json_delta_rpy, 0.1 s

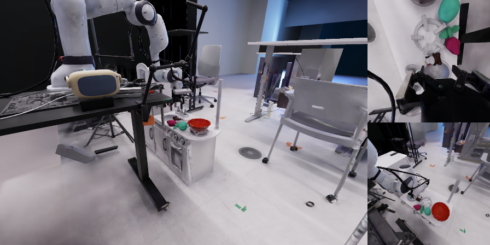R 587 112 94, -2 -3 -100, -100 4 2, 87. Camera -37 -971 526, 49 77 -40, 84 -54 0

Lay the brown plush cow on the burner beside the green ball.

{"arm": {"position": {"x": 0.3, "y": 0.1, "z": 0.4}}}
